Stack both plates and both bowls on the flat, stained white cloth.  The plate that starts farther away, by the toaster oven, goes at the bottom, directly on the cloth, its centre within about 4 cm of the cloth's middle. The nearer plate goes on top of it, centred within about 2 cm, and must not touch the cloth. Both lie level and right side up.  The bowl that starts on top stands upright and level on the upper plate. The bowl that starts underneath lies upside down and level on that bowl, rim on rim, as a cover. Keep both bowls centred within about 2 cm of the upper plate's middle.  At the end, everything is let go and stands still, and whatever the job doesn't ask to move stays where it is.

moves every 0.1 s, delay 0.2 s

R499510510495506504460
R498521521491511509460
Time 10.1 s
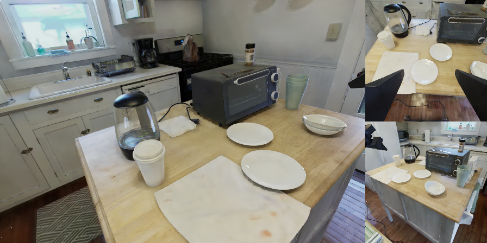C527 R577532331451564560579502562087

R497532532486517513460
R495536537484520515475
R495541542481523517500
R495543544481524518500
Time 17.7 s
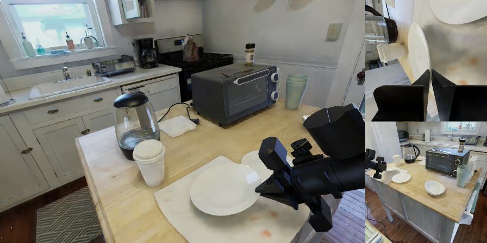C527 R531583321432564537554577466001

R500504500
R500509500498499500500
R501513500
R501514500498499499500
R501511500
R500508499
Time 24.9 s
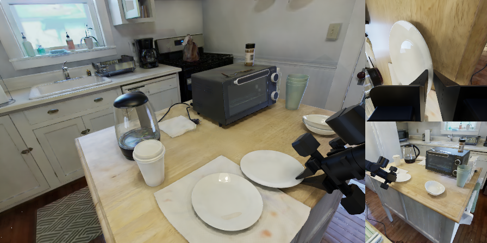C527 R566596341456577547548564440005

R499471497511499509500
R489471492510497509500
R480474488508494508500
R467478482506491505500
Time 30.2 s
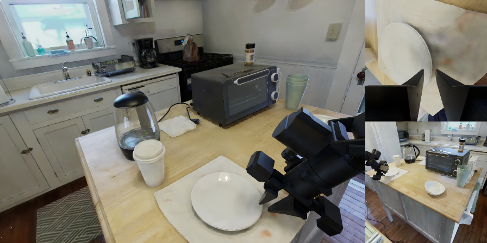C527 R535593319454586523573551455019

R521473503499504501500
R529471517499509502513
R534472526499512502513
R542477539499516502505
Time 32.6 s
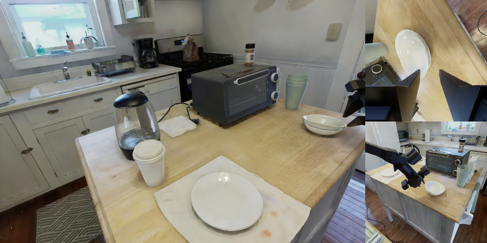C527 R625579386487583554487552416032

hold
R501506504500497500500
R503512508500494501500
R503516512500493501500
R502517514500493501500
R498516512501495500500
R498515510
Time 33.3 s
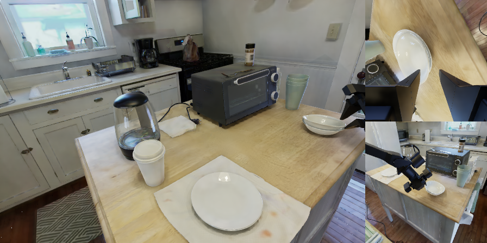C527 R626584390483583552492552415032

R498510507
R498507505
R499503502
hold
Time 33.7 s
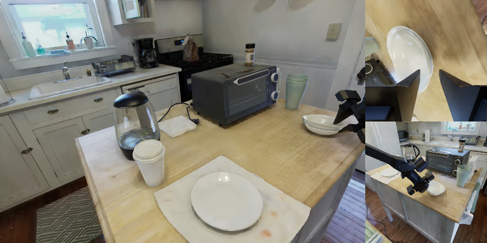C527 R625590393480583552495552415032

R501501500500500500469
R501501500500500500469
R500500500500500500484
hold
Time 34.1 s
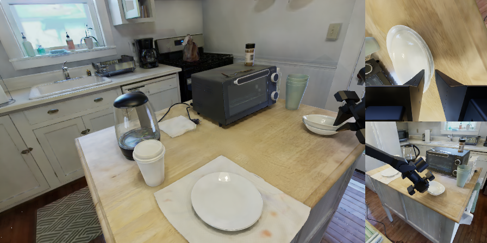C527 R624590393480583553495553415003

hold
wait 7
R500491500
R500482500
R494474498
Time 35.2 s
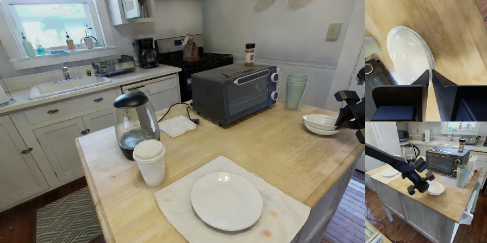C527 R625590393481583552495552415003

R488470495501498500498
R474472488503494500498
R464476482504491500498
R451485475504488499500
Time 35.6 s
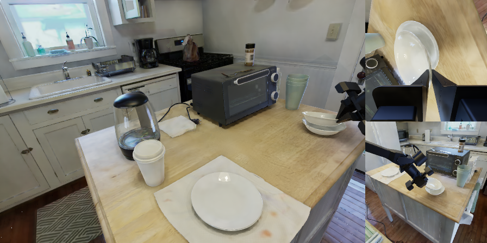C527 R621581391480583552496552415001

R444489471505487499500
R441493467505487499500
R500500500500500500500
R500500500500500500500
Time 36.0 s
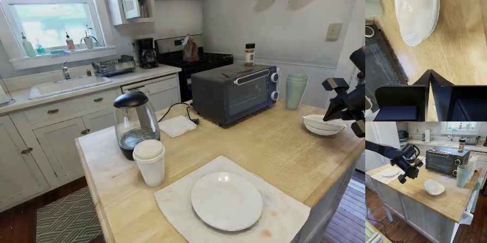C527 R597574379470580552514558420000

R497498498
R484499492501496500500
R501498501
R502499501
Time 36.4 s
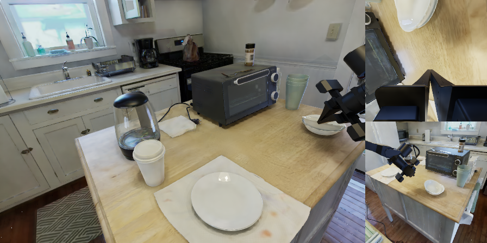C527 R597575379470580552514557419000

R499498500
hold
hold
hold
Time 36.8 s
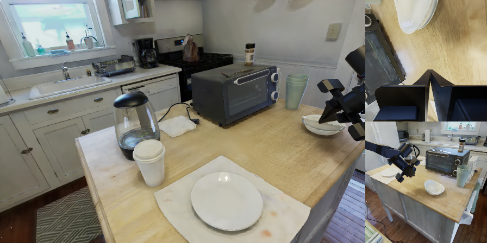C527 R598574379470580552513558419000

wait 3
R515497504498503500532
R532494507497506500532
R548492510495510501525
R553492511494511501500
R548498511495510501500
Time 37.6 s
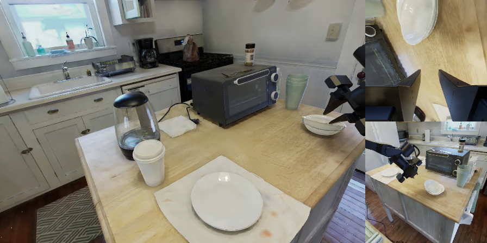C527 R606572381474581552508556417032

R540504510496508501500
R523513508497504501500
R512517507
R503512503
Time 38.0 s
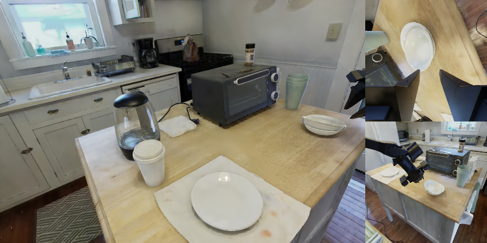C527 R626573386479584549495550413033

R501504501
hold
hold
hold
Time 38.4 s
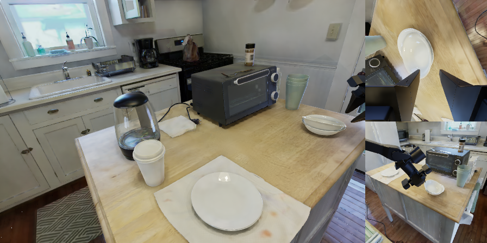C527 R626576387479585549496549413033

hold
R499507503498501502500
R497514506497500505500
R496519510497499506500
R495521512497499505500
R495519512498500503500
R495517509
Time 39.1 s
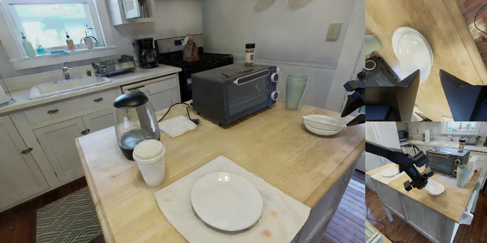C527 R626582389474585546493546411033

R496512506
R498508505
R499504503
R500502501
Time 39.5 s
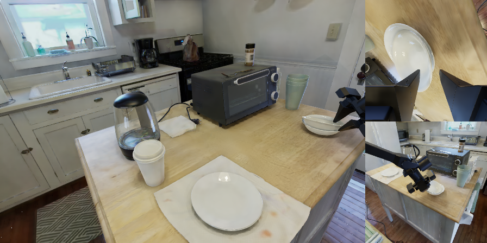C527 R624588393472585545493545411033

R500500500500500500468
R500500500500500500468
R500500500500500500483
hold
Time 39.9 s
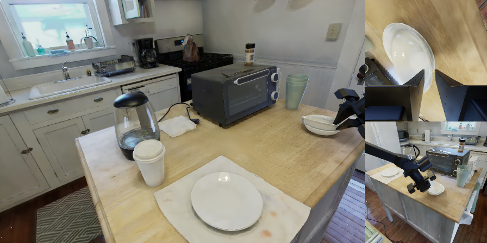C527 R624588393472585545493544411010

hold
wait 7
R500491500
R500482500
R494474497501499500498
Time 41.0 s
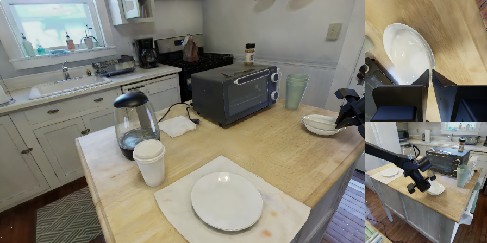C527 R624588393472585545492544411003

R488471494502498500498
R475474488503494499498
R464478482504492499498
R451485475506489499498
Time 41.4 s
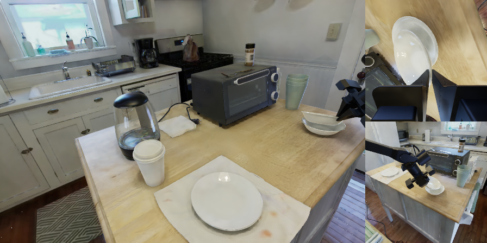C527 R620579391472585545495545411003

R445489470507488499498
R442493467507487498498
R442494466507488499498
R442495465507488499498
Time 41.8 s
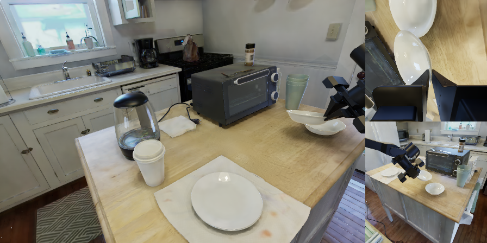C527 R597573378465582546512553416003

R444497464507488499498
R444499462506488499498
R445500461506488499498
R447502460507488499498
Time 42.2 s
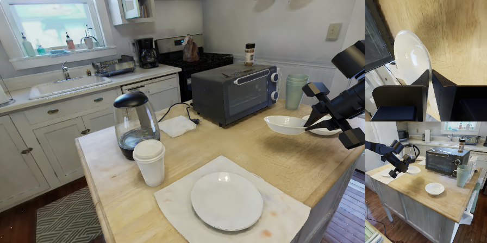C527 R577572365459579547525559423003

R448504458507488499498
R448505457507488499498
R449507457506488499498
R451509456506488499498
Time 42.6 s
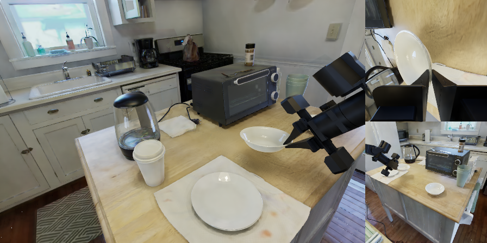C527 R555574348453575546539564434003

R453511455507488499498
R460514461506489499498
R466516468505491499498
R478516480503494499498
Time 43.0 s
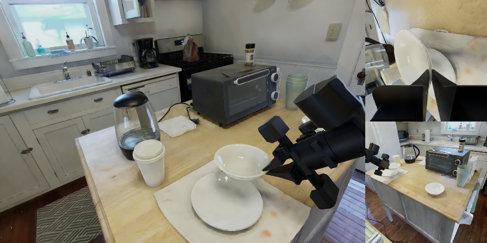C527 R535578329446572543551569448003

R487515488502497500498
R495508495
R498502498
hold
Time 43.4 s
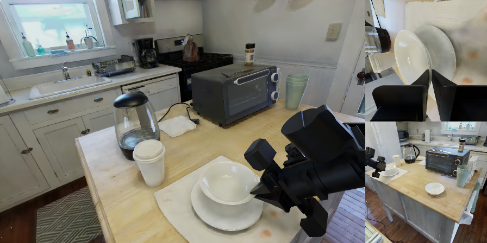C527 R528585321444572542555570455003

hold
R499499501
R500499501
R499504500
R499510498500501502498
R499514497
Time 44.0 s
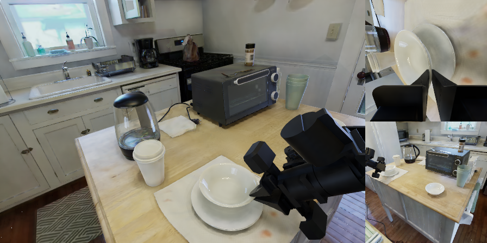C527 R527585321444571542555570455003

R499517497499501502498
R499512499
R500509500
R500504500
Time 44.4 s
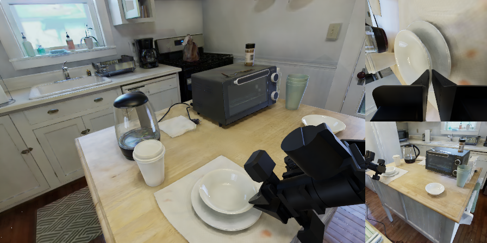C527 R527591320443570543553571454003

hold
R500500499500500501517
R500500500500500501517
R500500500500500500515
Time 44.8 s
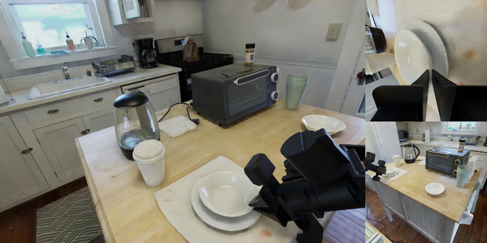C527 R527592320443570543552571454004

hold
hold
hold
hold
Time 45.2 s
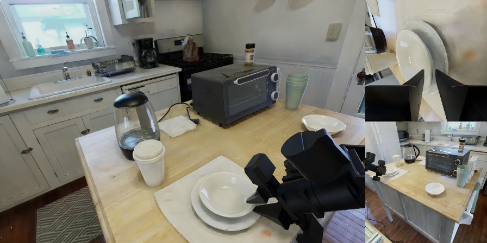C527 R527592320443570543552572454018

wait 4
R503495498
R507490495
R513483494
R517478494500501500500
R524475504500504500514
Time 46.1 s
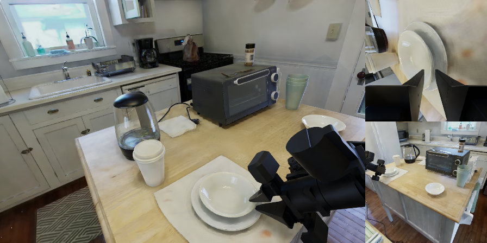C527 R529589319442570543552572454018

R531475515500507500514
R539480530500510499505
R544484539500512499500
R549488546499514499500
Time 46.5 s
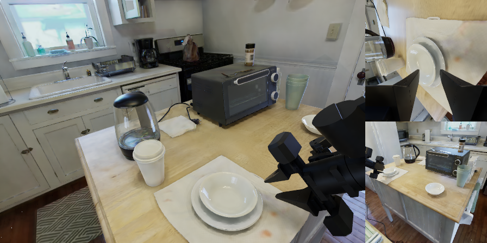C527 R539579322445570546549572450033

R550490547499514499500
R551492547499514499500
R552493545499513499500
R554496543499513499500
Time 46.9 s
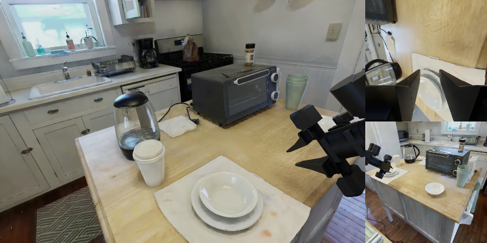C527 R562574343458571556538570440032

R555498542500514499500
R557500541500514499500
R558504540499514499500
R558505539499514499500
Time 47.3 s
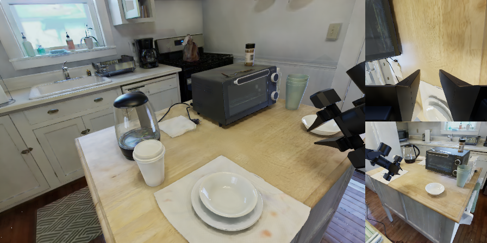C527 R584573361471572563526569433032

R558508537499514499500
R557510535499513499500
R557512534499513499500
R548517529499512499500
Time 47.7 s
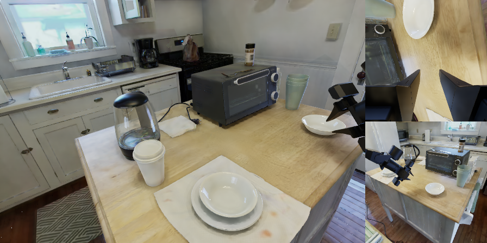C527 R608577376484573566513568428032

R538520525500510500500
R523523518500506500500
R513521513500503500500
R505513506
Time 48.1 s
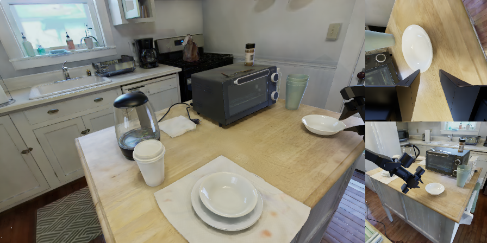C527 R624585387493574567503567426032

R501504502
hold
hold
hold
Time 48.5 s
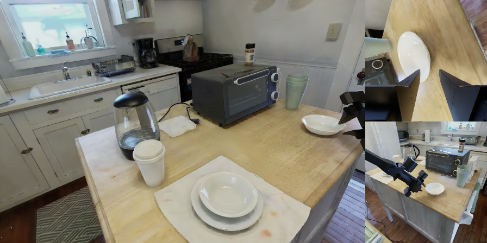C527 R625588388494574567503567426032

R500505506
R499510511499500499500
R498514514
R499515514
R499512510
R499508507
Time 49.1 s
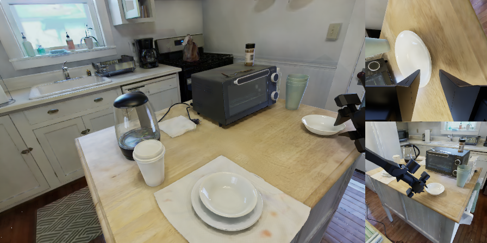C527 R624592392494575566503566425032

R499503504
hold
R500501500499500500469
R500500500500500500469
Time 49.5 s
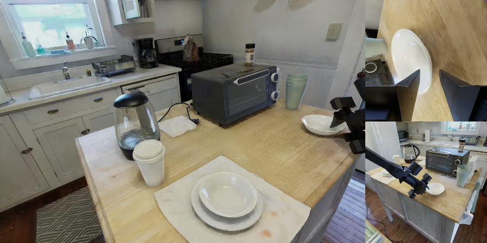C527 R624595394494575566503566425032

R501501500500500500484
hold
hold
hold
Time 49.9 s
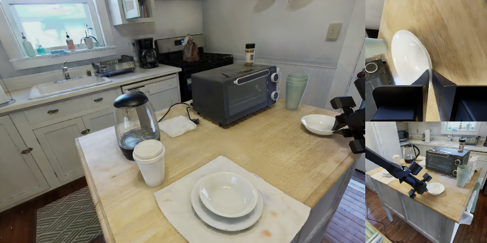C527 R624595395494575566503567425002

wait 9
R500491500
R499481500
R494473499501495496498
R489468499504491493499
R475471496507481487499
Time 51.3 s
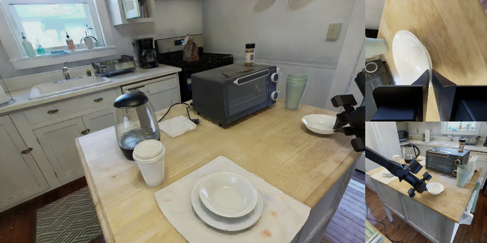C527 R624590394494576565505565424002

R466475494509473482499
R455481490512464475499
R450484487515460471499
R447484484519459469499
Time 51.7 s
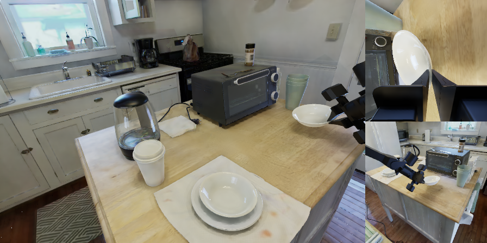C527 R613582391489572569539567437002

R447483481520460469499
R449481479522461469499
R450477477524462469499
R450474474526463468499
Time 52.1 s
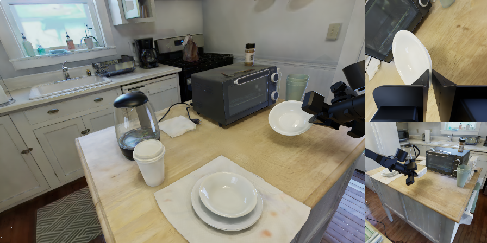C527 R591579381474562574587548490002

R451472472527464468499
R453470470530466469499
R455470468531467470499
R456472465534468471499
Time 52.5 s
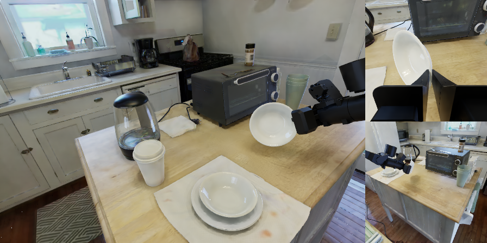C527 R573572369458551575587500549002

R457476463535469471499
R460482461538472472499
R461485459539473473499
R463491456540475475499
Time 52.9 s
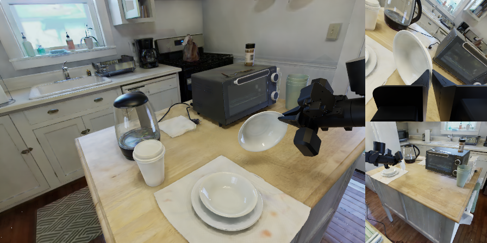C527 R556564354439536571539436566002

R464493454540476477499
R467498451535478484499
R469500450529480490499
R474504457520485498499
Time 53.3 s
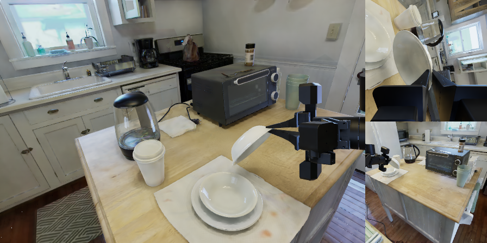C527 R543562338424522562495404528002

R479507464513489503499
R488509478506494506499
R494508488504497506499
R498503497502499504499
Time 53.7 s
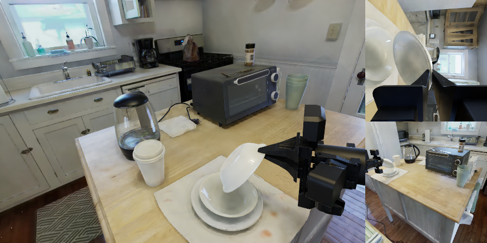C527 R534566324414511550492401507002

hold
R499497500
R500497500
R499497500
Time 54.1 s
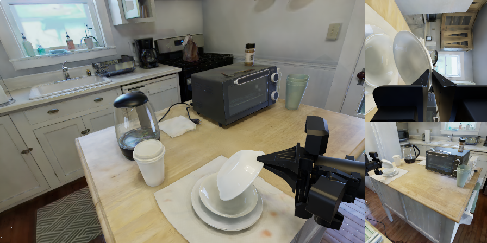C527 R534568324414508550495400506002

hold
hold
hold
hold
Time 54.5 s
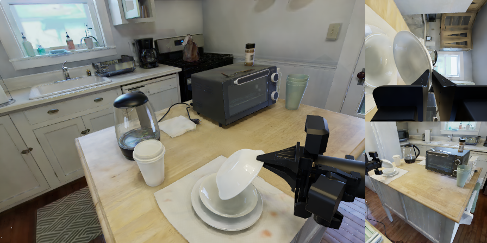C527 R534567324414507550495400506002

hold
R499505501500501500499
R497512502500502500499
R495517503501503500499
R495520504
R496520503
R497518502500501500499
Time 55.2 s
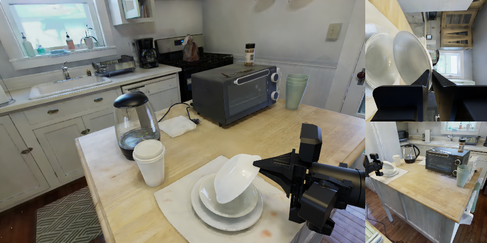C527 R532573325415507553495400505002

R498513501
R498508500
R500504500500500500514
R501500499500500500508
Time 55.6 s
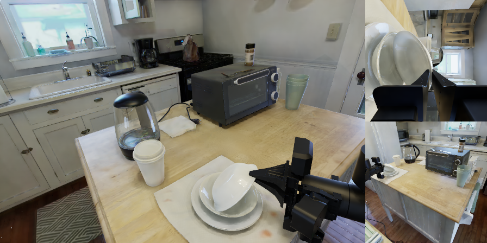C527 R531579325415507553495400505002

R504501497499500499519
R508503496499499498507
R508502496498499497525
R507500496498499496513
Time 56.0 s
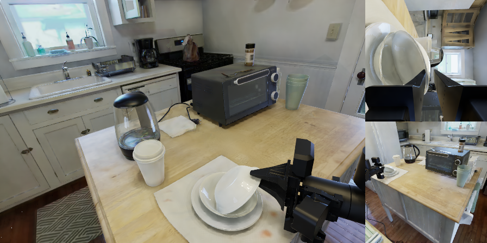C527 R533579325416507553495400506026

R506499497496499493523
R506501496494499490513
R504503498492499487523
R502505499492499485514
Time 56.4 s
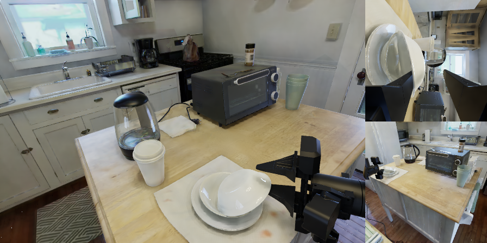C527 R536578323416518551486402511057

R500506500490499483524
R499507501489499481514
R498513501488499479507
R498519501487499477500
